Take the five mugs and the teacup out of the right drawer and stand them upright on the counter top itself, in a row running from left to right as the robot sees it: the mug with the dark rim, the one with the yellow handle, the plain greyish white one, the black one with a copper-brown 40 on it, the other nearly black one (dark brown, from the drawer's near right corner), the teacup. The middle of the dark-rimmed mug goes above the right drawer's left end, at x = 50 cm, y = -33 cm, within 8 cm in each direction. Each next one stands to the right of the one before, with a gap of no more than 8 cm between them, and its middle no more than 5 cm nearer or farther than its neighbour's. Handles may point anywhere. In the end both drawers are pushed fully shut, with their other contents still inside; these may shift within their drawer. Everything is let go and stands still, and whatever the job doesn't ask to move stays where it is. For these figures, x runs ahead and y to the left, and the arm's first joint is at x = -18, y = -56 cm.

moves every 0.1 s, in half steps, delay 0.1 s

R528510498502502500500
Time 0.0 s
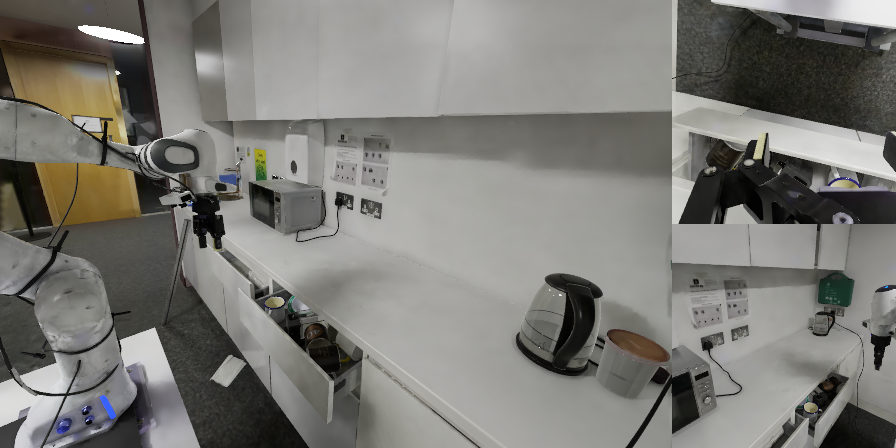C518 R409585438508597479423519561088e326514361

R556520494504504501500
R575526491504504501500
R591534484504504501500
R595538484505504503500
R597542484505502503500
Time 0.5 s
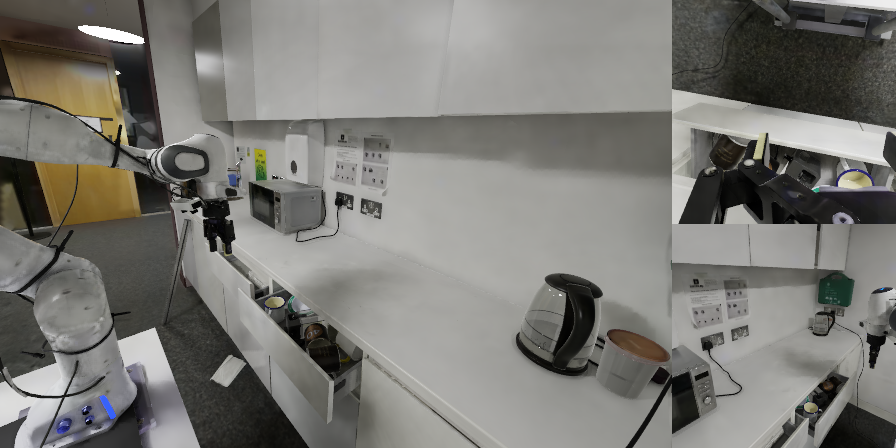C518 R417588438508598482425517563088e328513363

R573530487
R573532489502500502500
R577532490502502500500
R589536489504502499500
R573528487
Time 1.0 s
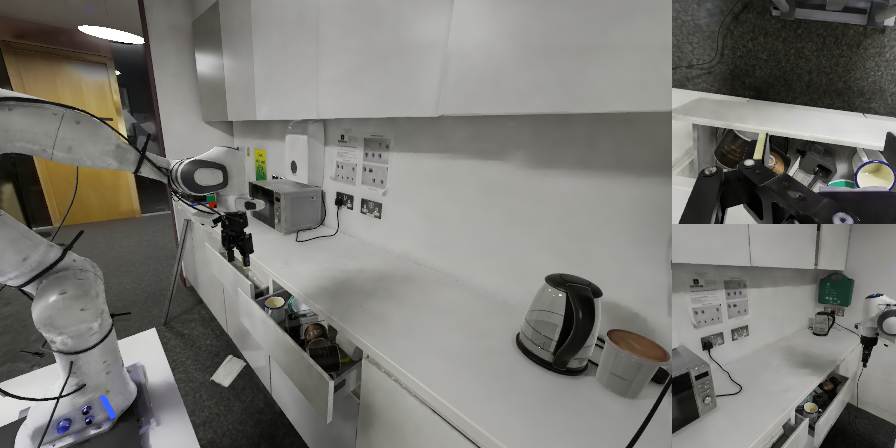C518 R431597436505599487426513567088e336509370

R575532487502502502500
R579536490502502502500
R589542489504502501500
R573532489
R575536489502500502500
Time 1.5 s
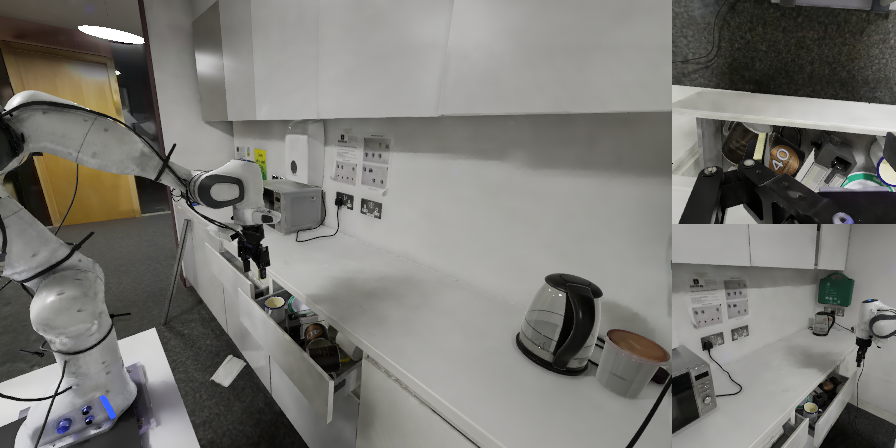C518 R443605435504599490428510569088e345506375

R578540492502500502500
R586546493504502501500
R570538494
R570542494505502503500
R572548495505502505500
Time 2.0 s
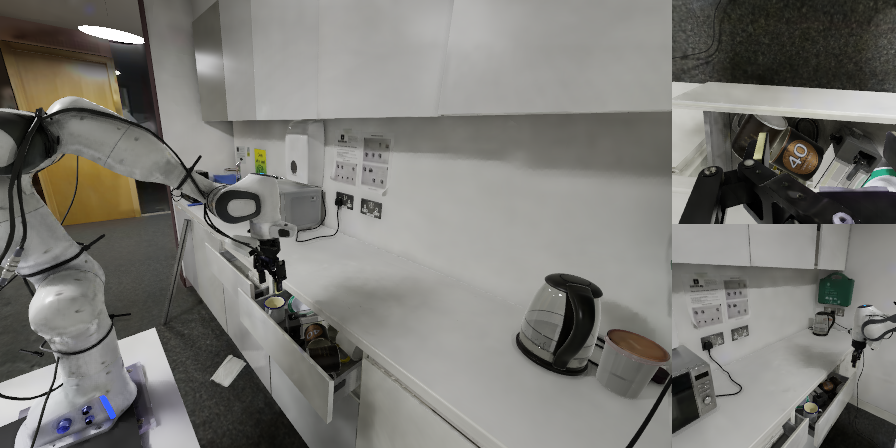C518 R455613433504600492430508571088e355505382

R580554496507502505500
R566542496505502503500
R568548496505502503500
R568552498507502503500
R574560497509504505500
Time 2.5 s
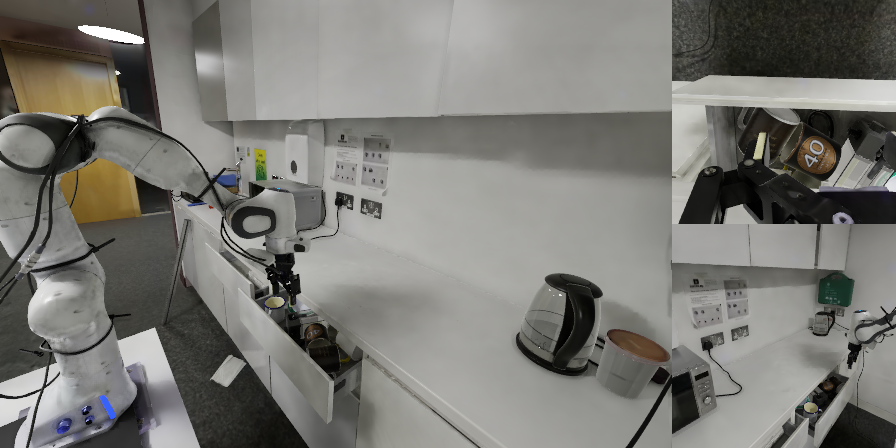C518 R466623432502600495431505573088e366506389

R562548495507502503500
R564554495505502503500
R564560497
R566564498505502503500
R556554498
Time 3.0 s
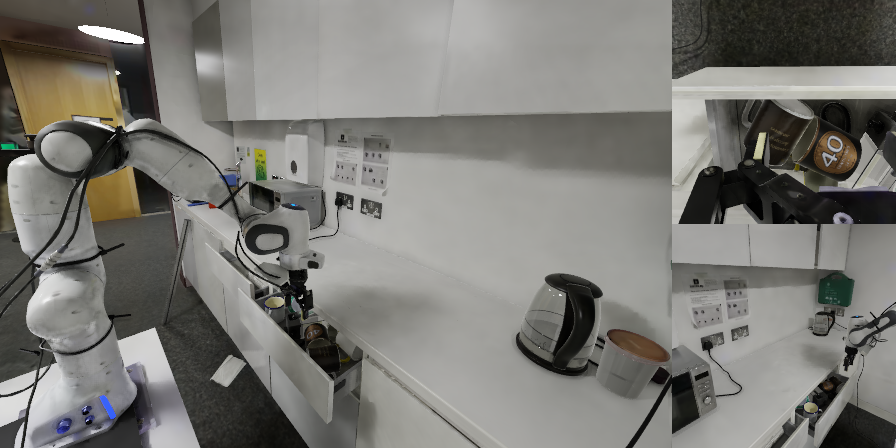C518 R475634431501600498433502574088e377509395

R548554497
R540548498
R534542499
R528536500
R526528498
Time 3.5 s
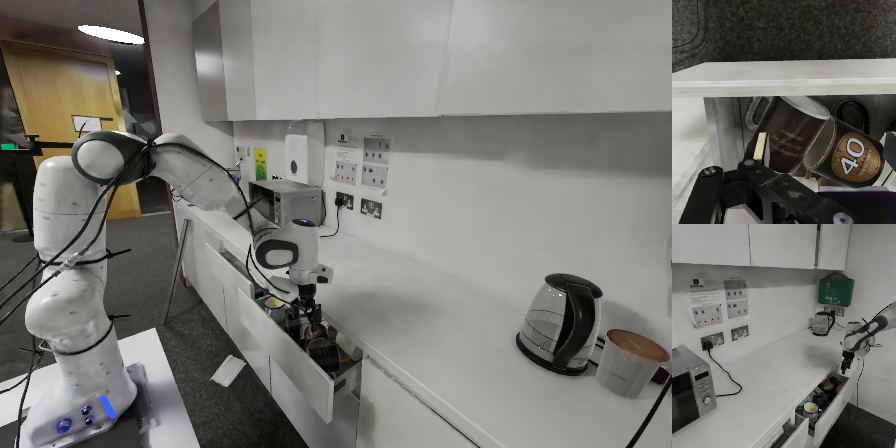C518 R480644430499600499434501575088e386513401

R522522499
R522518501
R520516501
R520516501
R518518501
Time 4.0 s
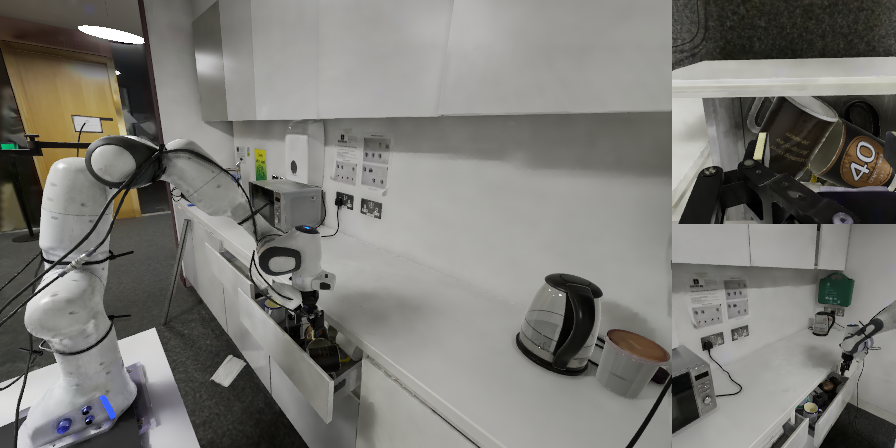C518 R482648430499600498434501575088e390515403

R516512502
R514508502
R512502502
R512498502
R512498502
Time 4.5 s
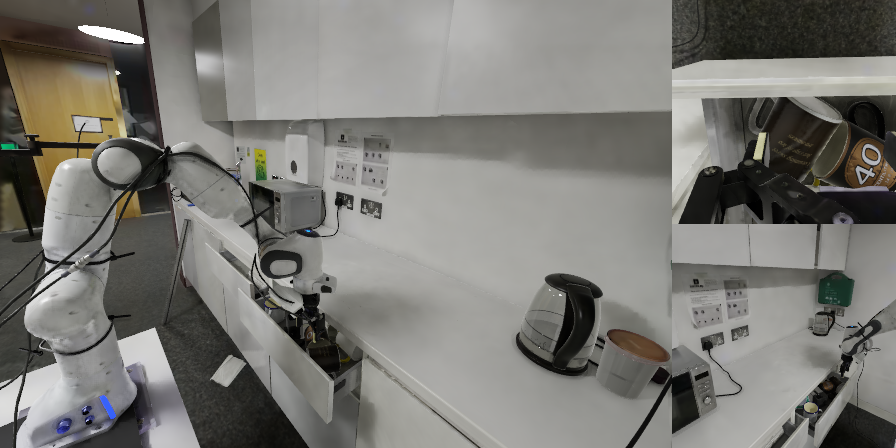C518 R483651430499600498434501575088e391516404

R510498502
R509500503
R504500501
hold
hold
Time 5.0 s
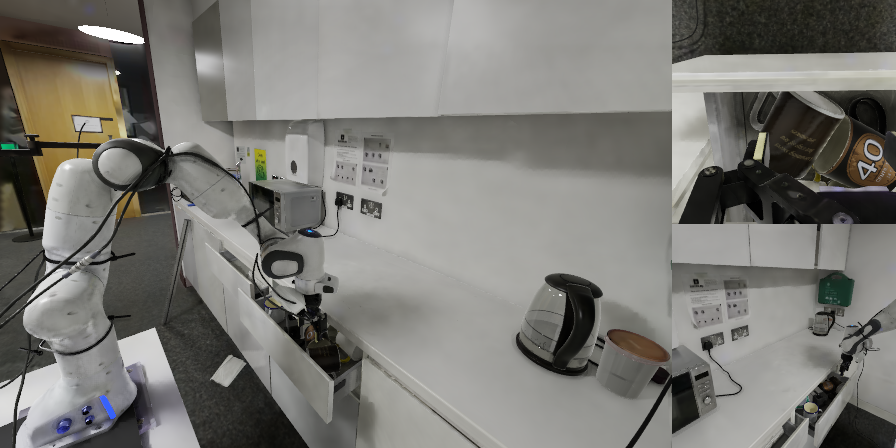C518 R485650430500600500434500575088e392517404

hold
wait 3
R500524500
R500550500
R500570500
R500580498
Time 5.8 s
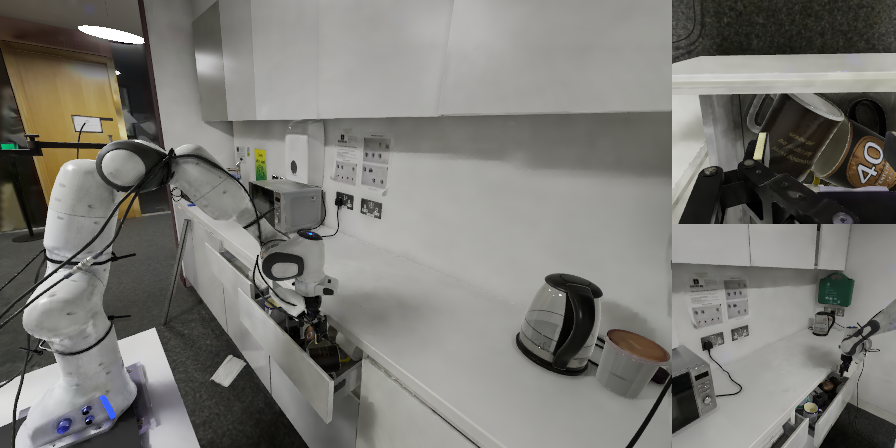C518 R484653430499600500434499575088e394518404

R499572494
R497560492
R492536489
R486516486
R479502481
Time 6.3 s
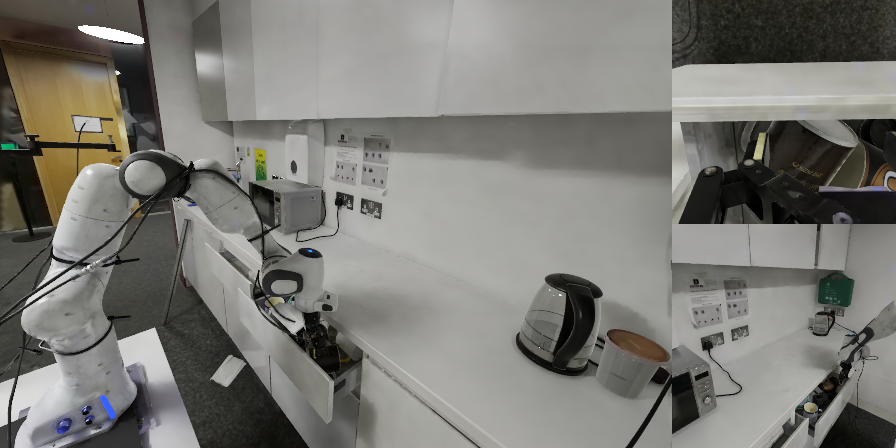C518 R484665429498600499434499575088e399522407

R472496478
R466494473
R461490471
R450486463
R439486455
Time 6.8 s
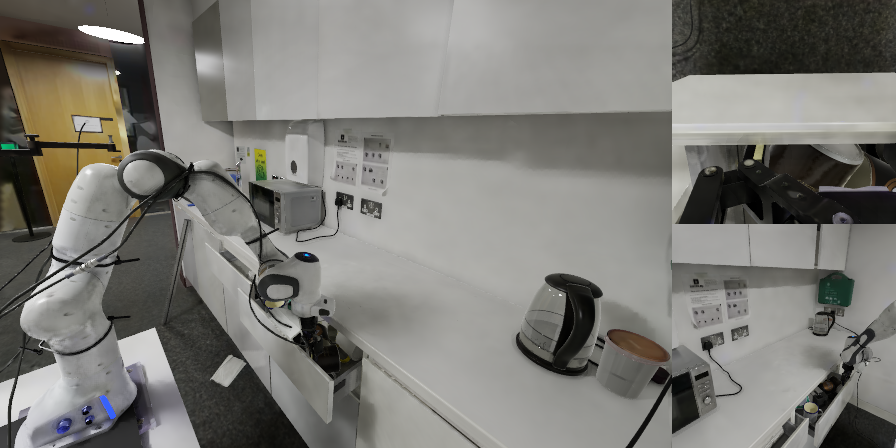C518 R482667426499600499433500574088e399522406

R418486435
R401488422497500505500
R404488425497500507500
R397488420492500511500
R397488416488500514500
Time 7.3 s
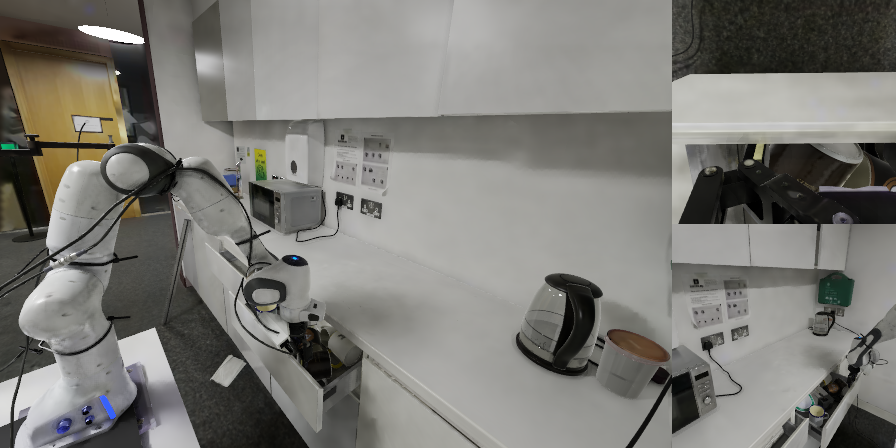C518 R475667420499600499433500574088e396519403

R397488416484500516500
R392488413482502517500
R390486413481502519500
R393486417483502519500
R391486419481502519500
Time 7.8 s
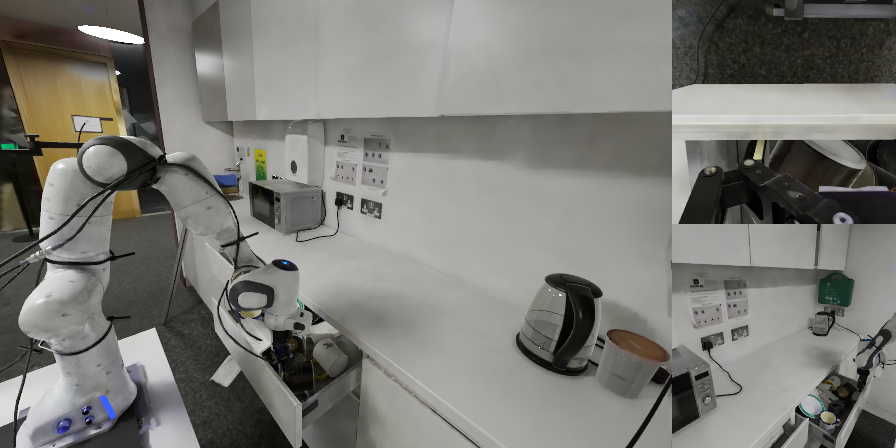C518 R462667408491599492433499574088e391515399

R391486419480502517500
R393486423482502517500
R393486423482502517500
R396486425482502517500
R401484430482502517500
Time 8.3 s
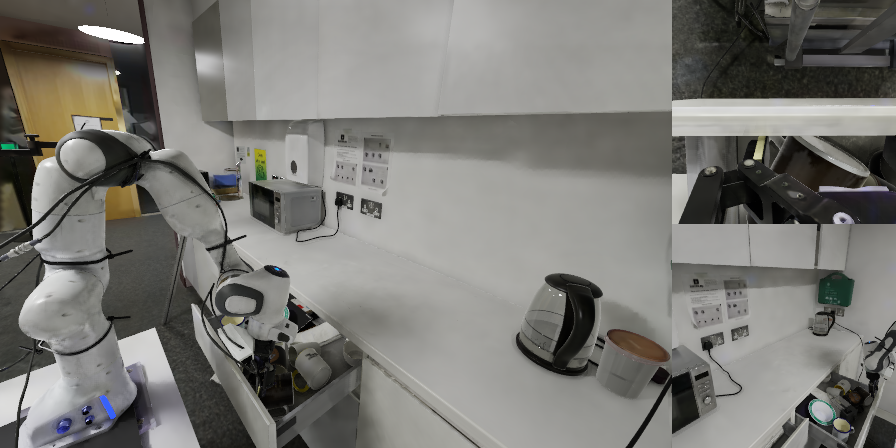C518 R446667393479596482433499574088e387513396

R417484446486502512500
R426486454489502510500
R436486461491502505500
R442486464493502505500
R447486468492502503500
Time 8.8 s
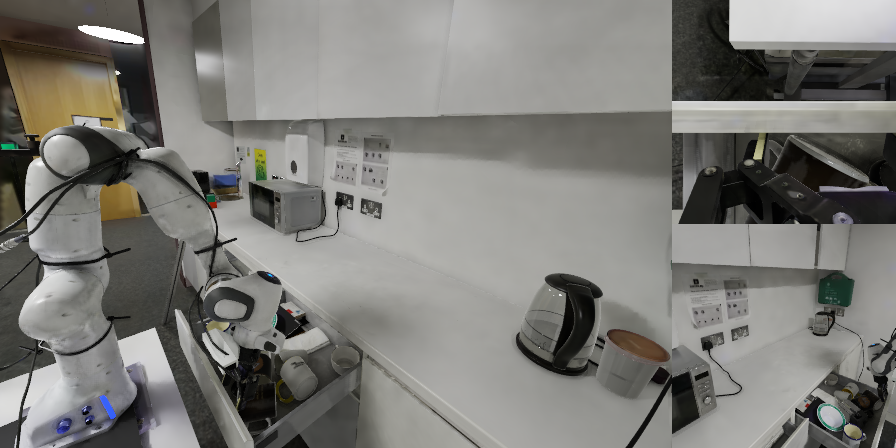C518 R436667385472593476432499574088e384511393

R449486469492502503500
R451486471492502503500
R451486473494504503500
R453488473494504503500
R453488473494504503500
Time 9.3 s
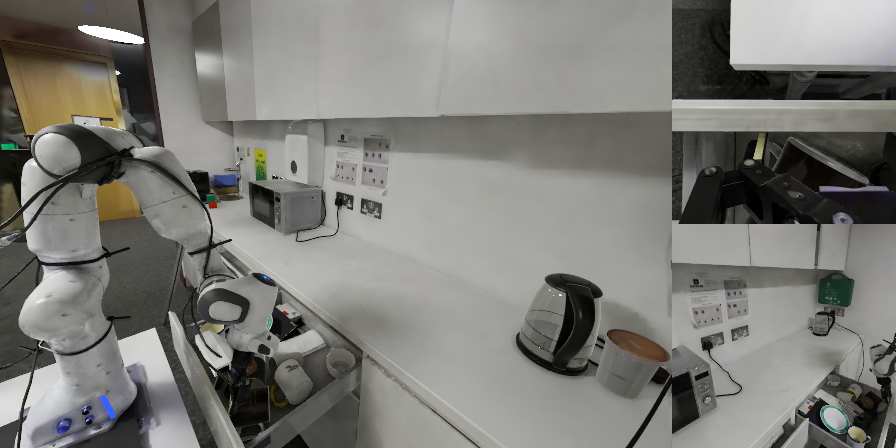C518 R433666382470592474432499574088e383510392

R456488474494502503500
R460488478494502503500
R463488481
R467488485
R470488486
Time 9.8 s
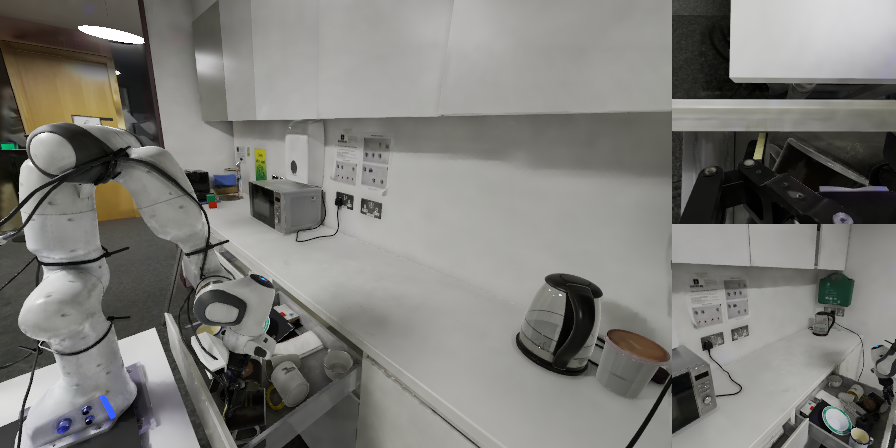C518 R430666380469591473432499574088e382510391

R472488486
R472488486
R472490488
R476492491
R486496498
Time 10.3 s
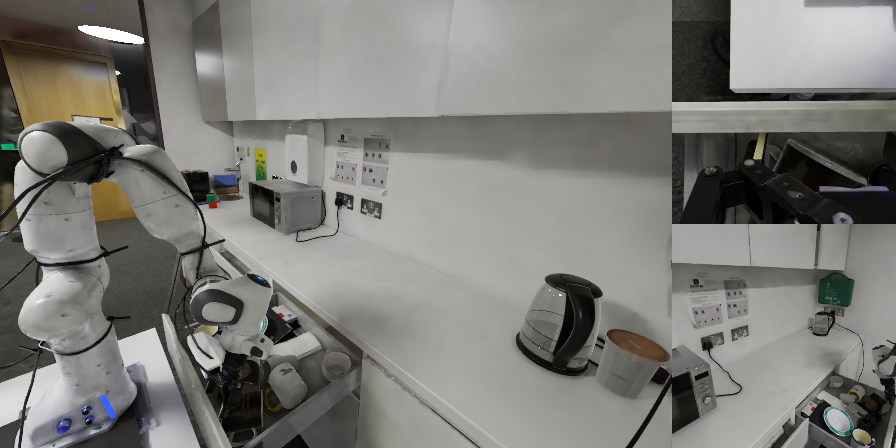C518 R428665378469591472433500574088e380509390

R494498501
hold
hold
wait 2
R514482514503496504500
R528460528505492507500
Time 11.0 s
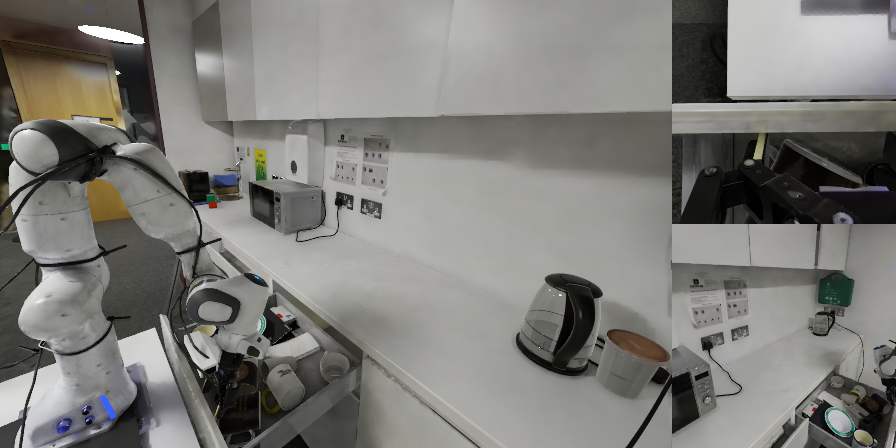C518 R427664378469591472433500574088e378509389

R537454529512482514493
R545456532519474521493
R553468531528468522492
R557476530530466524500
R561486527530464526494
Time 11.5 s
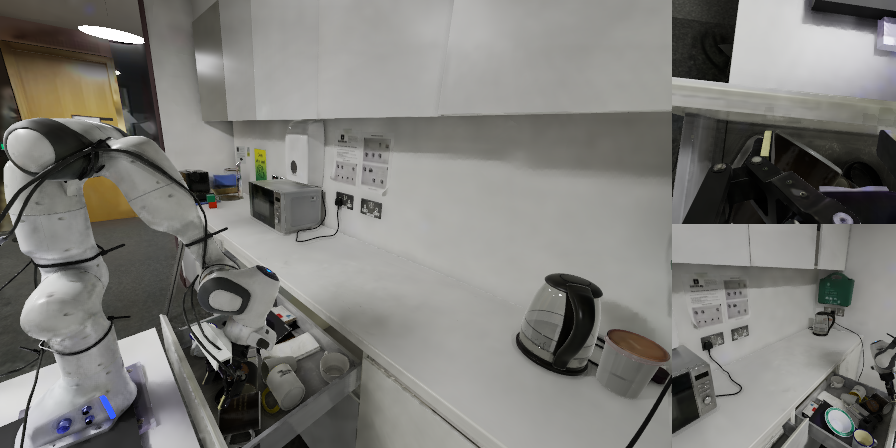C518 R429657380461588473425487565080e377508389

R562494525530462526500
R566500523532462528493
R566506523534464527500
R568508522534464527494
R570510522536466525500
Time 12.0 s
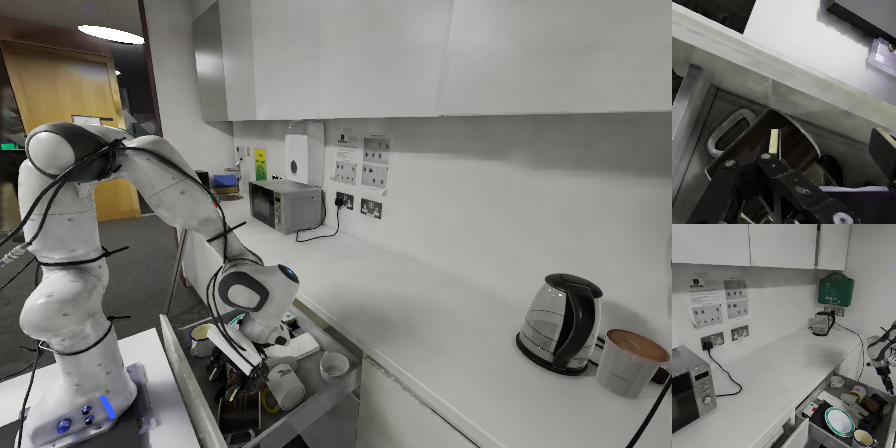C518 R434654382451585479417464543071e383510391

R570512524538466525495
R570514524538466525500
R570516524540466524500
R571520526542466522500
R571524528544468522500
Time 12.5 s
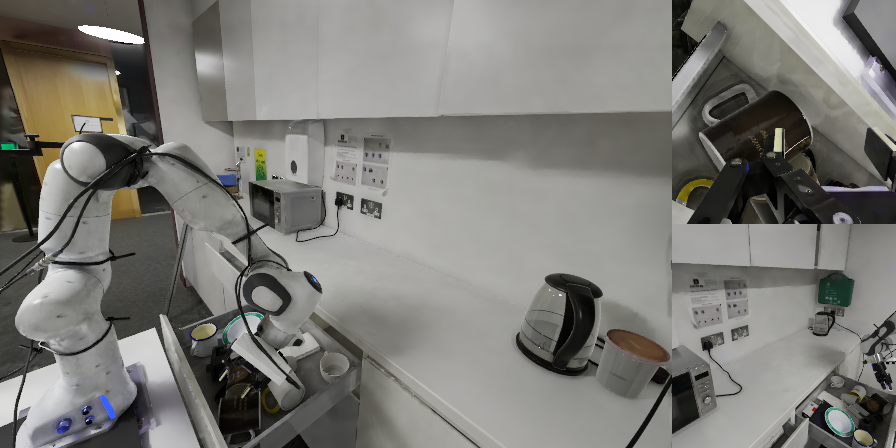C518 R440652383442579483419444517066e392515395

R571526528544470522500
R571528528546470522500
R569530528546472522500
R559532530537478515500
R553536529532486509500
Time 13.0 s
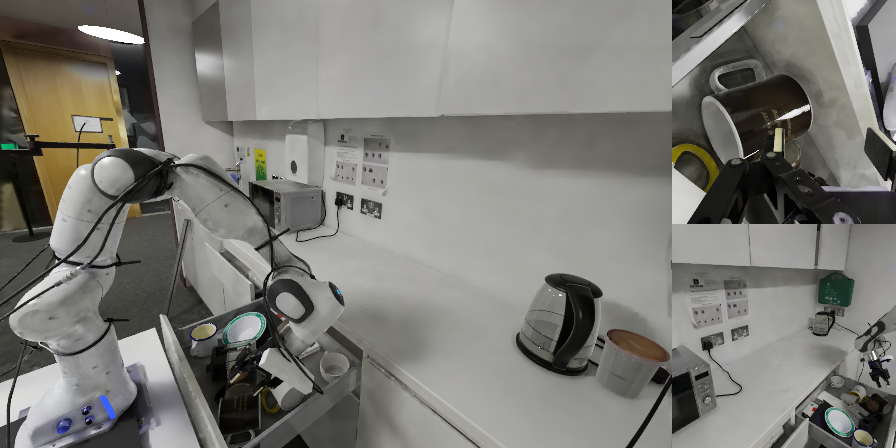C518 R446652383433573488428432489066e402522396

R547540529527490506500
R543540530525492504500
R543540528523492505500
R541540528523492505500
R541540528523494503500
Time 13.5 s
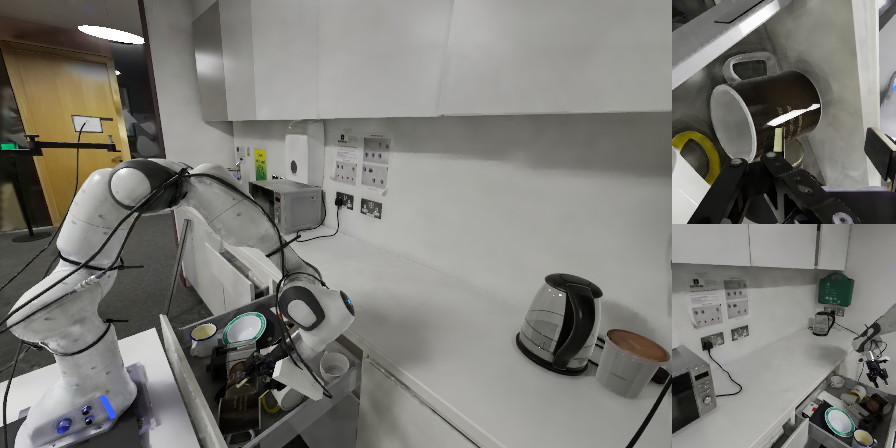C518 R450655384430570489433429478066e408526397

R537536529520496501500
R532530528518498499500
R530526528516500500500
R528524528516500498500
R528524528514500498500
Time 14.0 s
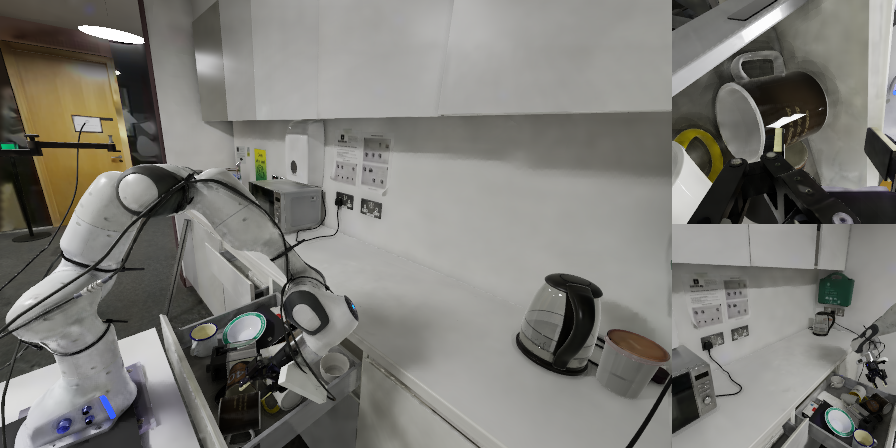C518 R451657384428569489435429474066e411529397

R528524528514500498500
R524522523512500498500
R518518513508500499500
R511512504
R504506501
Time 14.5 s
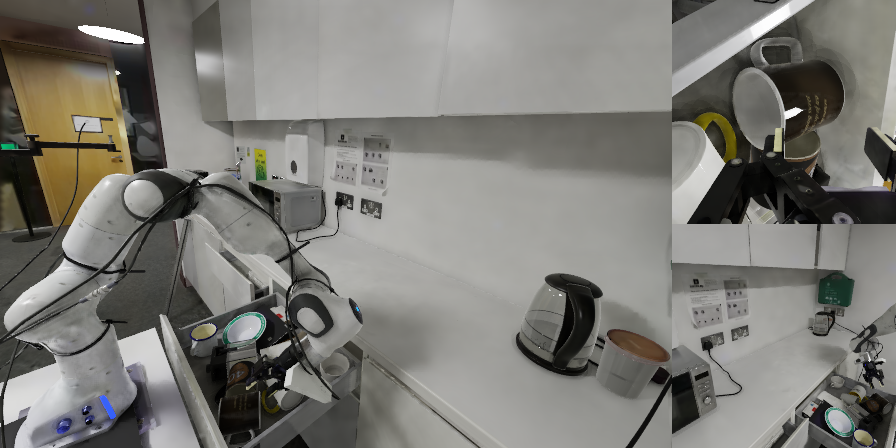C518 R454659387429570494435431470066e413531396

hold
hold
R498496500
R498496500
R498496500
R498496500
R498496500
R498496500
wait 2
R496500501
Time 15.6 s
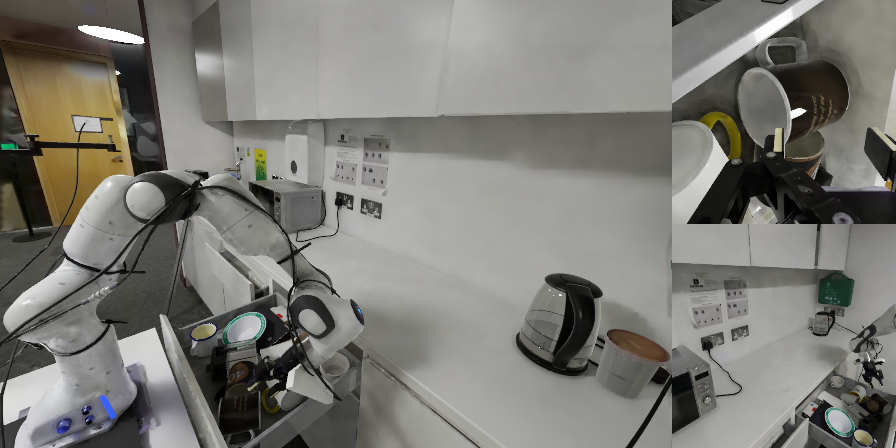C518 R455660387429570494434431470066e414532396

R496500499
R494502499
R496502499
hold
hold
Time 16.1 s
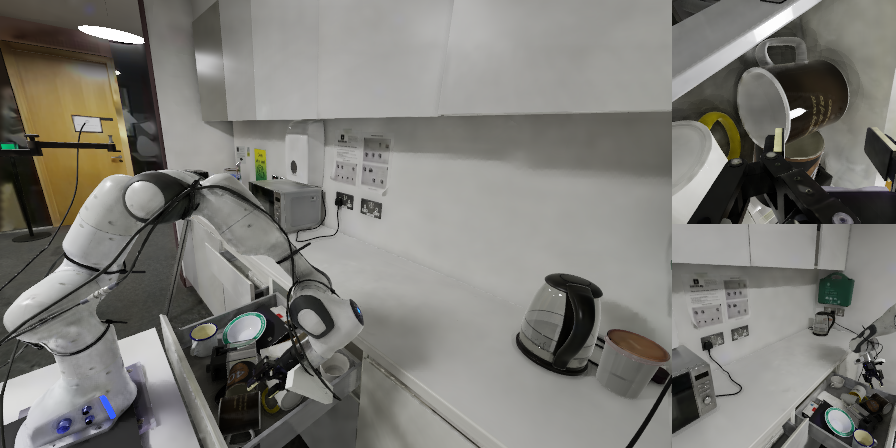C518 R454660387429570494434431470066e414532396

hold
hold
R486520500499502496500
R471540498501504494500
R457556498501504494500
R451560499501504494500
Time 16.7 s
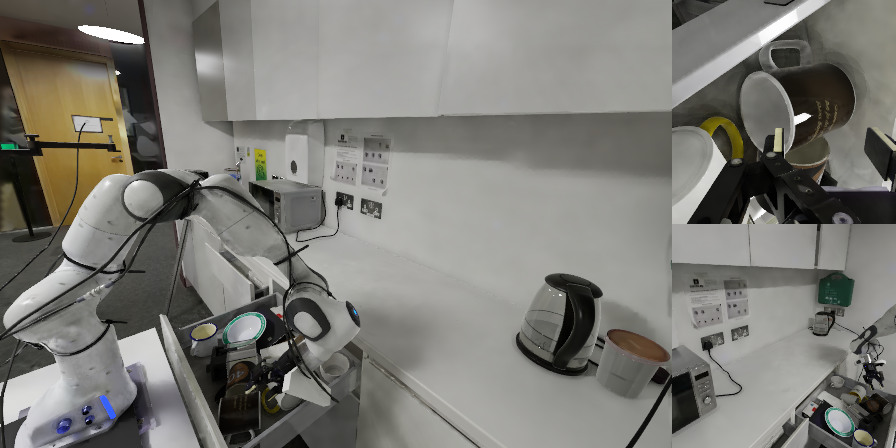C518 R453663387431572494433433470066e413531396

R456552503
R462540506
R479522507502502500489
R491510507502502500489
R499502506502502500491
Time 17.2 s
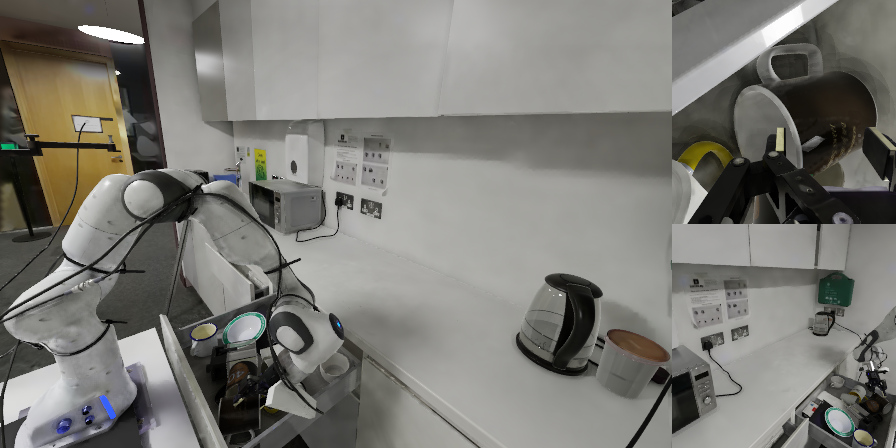C518 R445672386432573495431434470059e413531396

R503500506
R503500506
R503500506
R503500504
hold
hold
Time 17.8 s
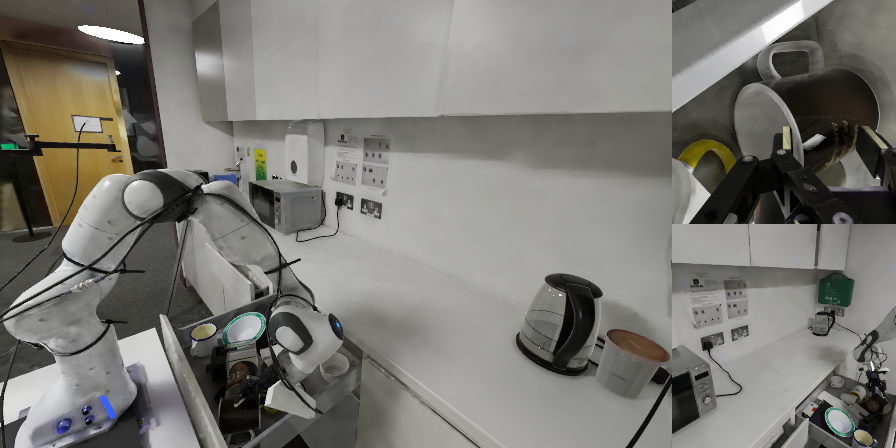C518 R445672387432573496431434471054e413531396

hold
R496486499500500500460
R490474498500500500460
R477454493500500500460
R466442491500500500460
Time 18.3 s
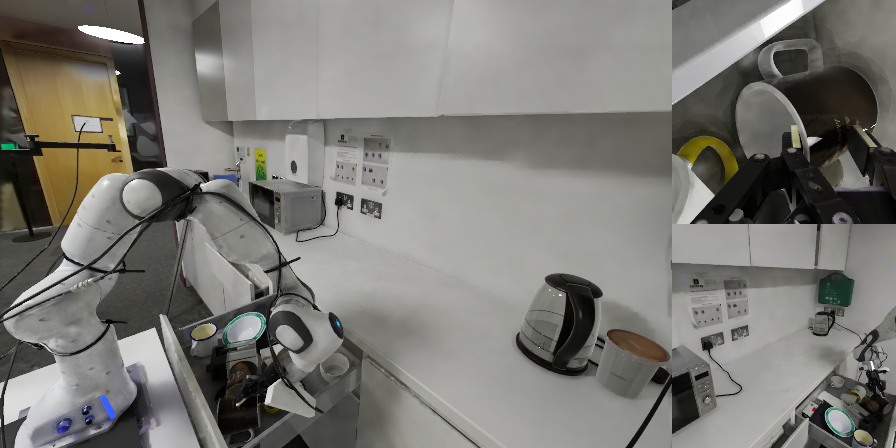C518 R445670387432573496431434470038e412530396

R461434486500500498467
R461428484498500498475
R471412484497498496483
R484398484497498496493
R488376488496498486493
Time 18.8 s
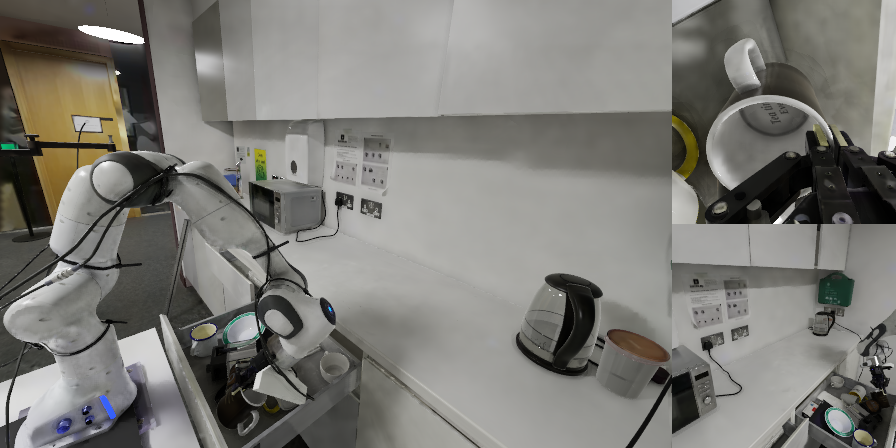C518 R440658387432574498430435469007e402521393

R497362490496500474493
R493390493497500478493
R485422492496500486493
R478458489495500495493
R480482487494500501493
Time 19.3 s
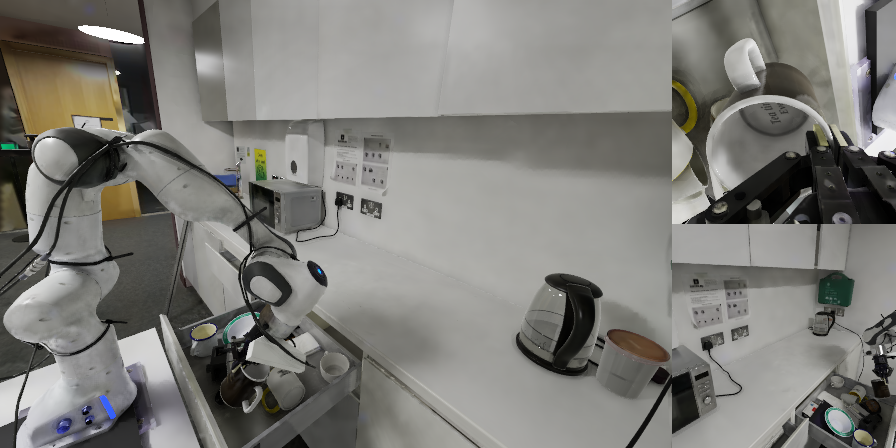C518 R441641387442581499423445469007e387512389

R486494486492500503493
R494494485492500503493
R498492488494500501493
R501492494
R502492498
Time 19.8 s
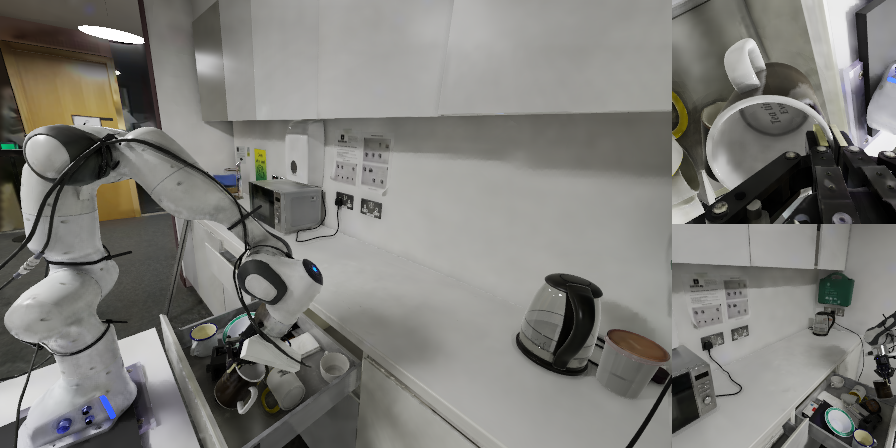C518 R439641386441581498423444470007e384511388

R502492500
R502492500
R502494500
R502496500
hold
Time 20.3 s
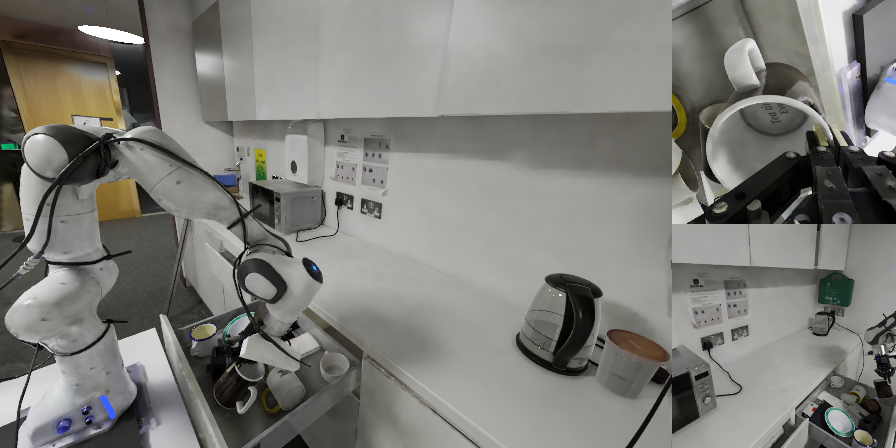C518 R439640386441581497423443470007e384511388

hold
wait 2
R527476518503494495493
R554450536508490489493
R572440550512484484493
R579440557515480482493
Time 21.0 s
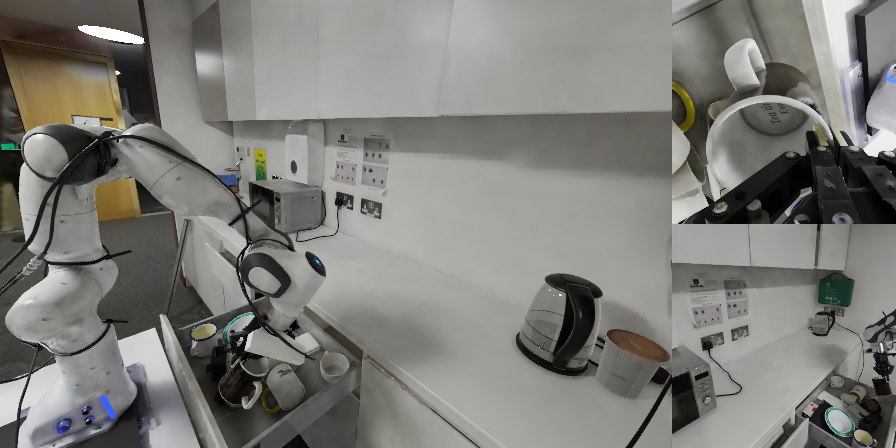C518 R443636388444583496422446469007e383510389

R576448561519478481493
R553468547516484487493
R554476549516484487493
R558478550518482485493
R569474558520480483493
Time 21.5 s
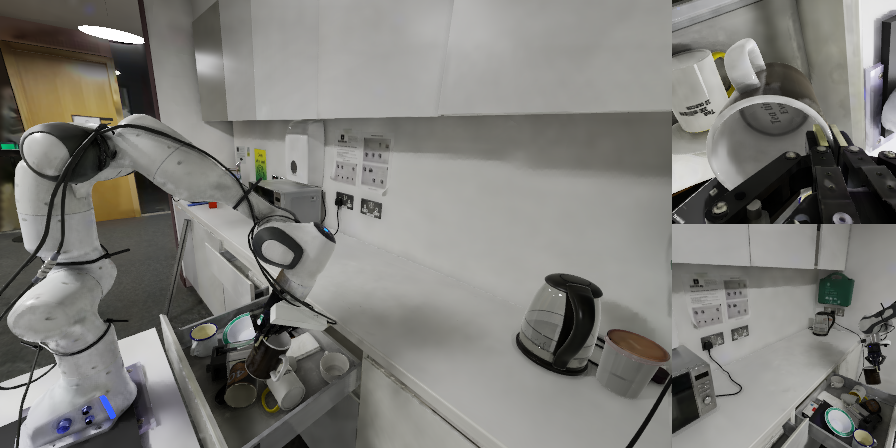C518 R455627395454588495421456458007e381510390

R560482552516484485493
R567484553516484484493
R573486556517482481493
R584486562519478479493
R570494552516482485493
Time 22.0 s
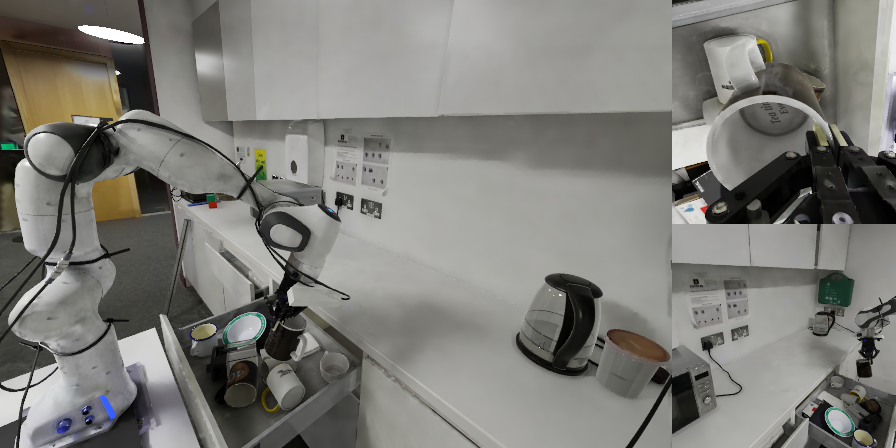C518 R465620403463593497421467448007e381510391

R573496554514482486493
R581498557514480484493
R593496565515478480493
R577500555514482484493
R577500557514480484493
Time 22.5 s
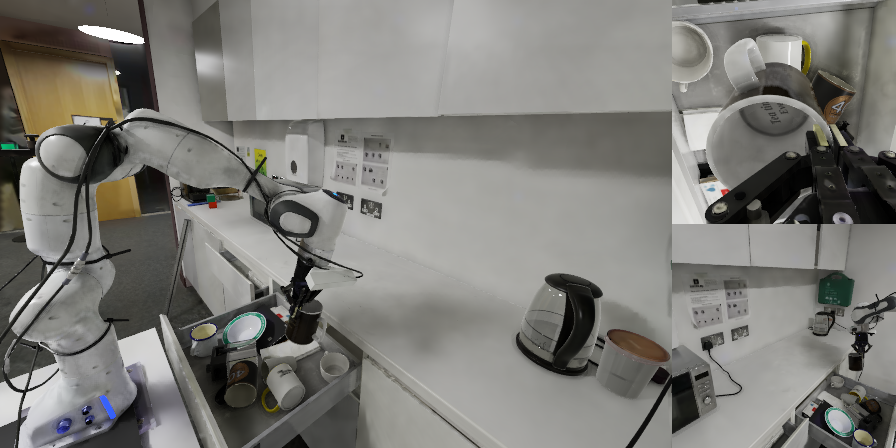C518 R477615411473596498425477438007e383511392

R584500558513480482493
R595498565513478480493
R579502555512482484493
R582504559512480484493
R586506562511478482493
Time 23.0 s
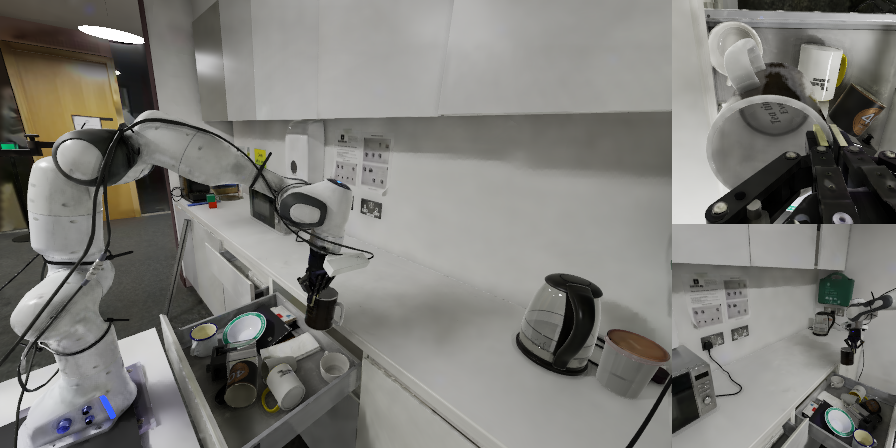C518 R488611419483599499430487430007e387512395

R597504568513476480493
R579508557512480484493
R582512559511486490493
R588518562509490493493
R599520570509492495493
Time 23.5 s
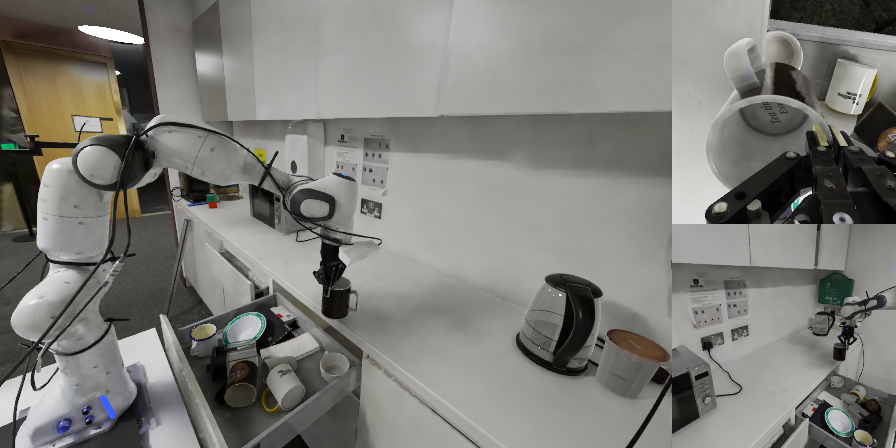C518 R499609427492600500436495424007e392515398

R582522559508492497493
R578536561508494499493
R578550561506496501493
R562546551507496503493
R548548539507498503493
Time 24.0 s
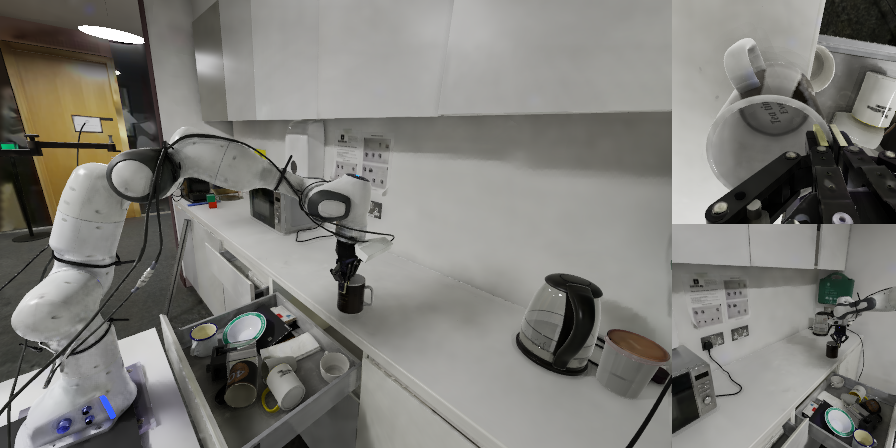C518 R510611434495600500437497422007e400521402

R533548530509498503493
R521544521508500501493
R517542520508500501493
R517538518508500499493
R517538518510500499493
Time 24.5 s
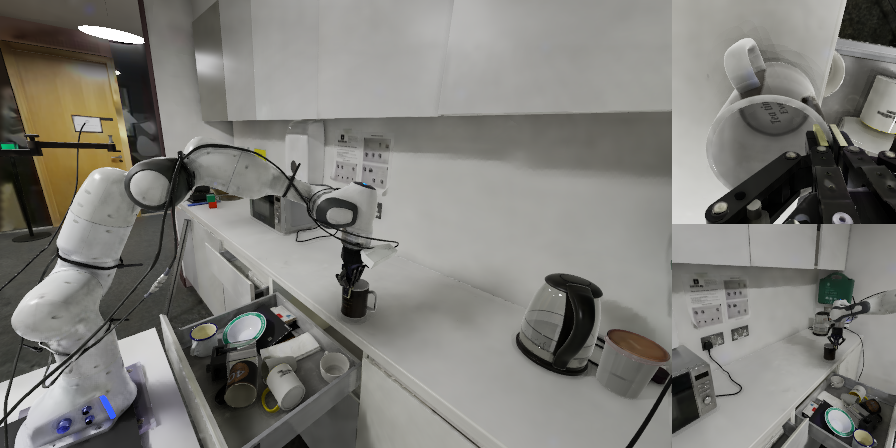C518 R514617437493600499438495422007e406526404

R519538519510500499493
R517540518510500499493
R517536518510498497534
R517530518510498497534
R515526516510498497532
